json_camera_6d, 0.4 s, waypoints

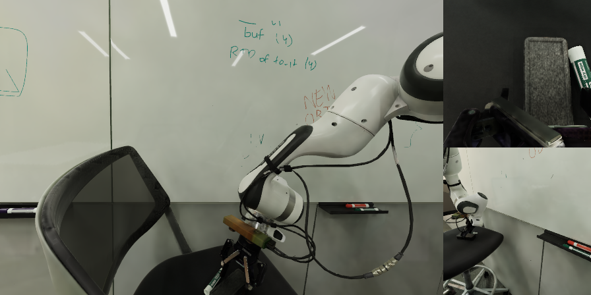R 31 404 515, -44 87 -23, -72 -18 67, 81. Camera 369, 7 -99 -13
{"arm": {"position": [0.031, 0.404, 0.515], "rotation": [-0.543, -0.459, -0.703, -0.716, -0.184, 0.674], "gripper": 0.081}}

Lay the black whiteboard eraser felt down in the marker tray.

{"arm": {"position": [0.028, 0.404, 0.514], "rotation": [-0.544, -0.466, -0.698, -0.706, -0.196, 0.681], "gripper": 0.081}}
